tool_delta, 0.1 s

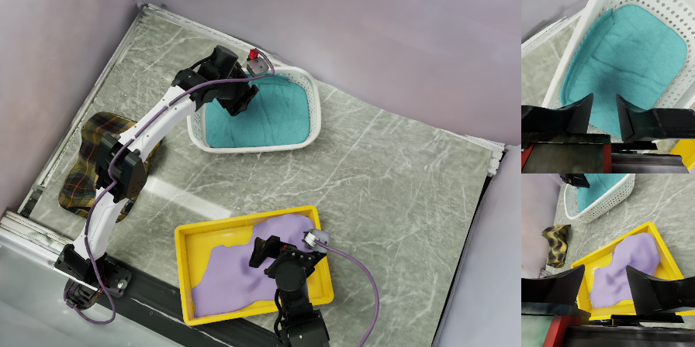R 38 1062 144, -9 50 86, 87 46 -17, 86. L -54 1155 554, 51 80 33, 57 -2 -82, 47. Camera 1241, 0 96 29, 100 0 0

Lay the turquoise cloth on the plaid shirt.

R500500500 L487501523502499501501
